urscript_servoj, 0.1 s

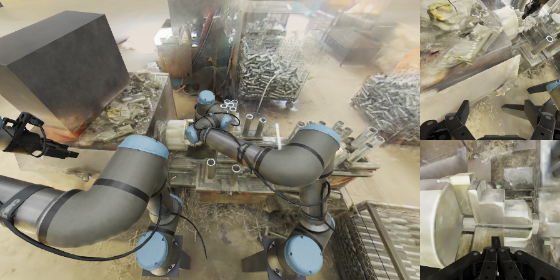R joints -45 -118 -80 -58 91 45, 609 151 1110, 18 17 -97, 2 -98 -17, 0. L joints -9 -88 -81 -120 67 112, 297 618 1327, 35 -38 -85, -50 -85 17, 88. Camera -62 65 1857, 64 1 -77, 3 -100 1
servoj([-0.7813, -2.0603, -1.3958, -1.0115, 1.5924, 0.7803]) # right
rq_move(254) # right
servoj([-0.1575, -1.5386, -1.4144, -2.0962, 1.1682, 1.9593]) # left
rq_move(0) # left

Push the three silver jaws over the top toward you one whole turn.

servoj([-0.7523, -2.0273, -1.4837, -0.9223, 1.5494, 0.7974]) # right
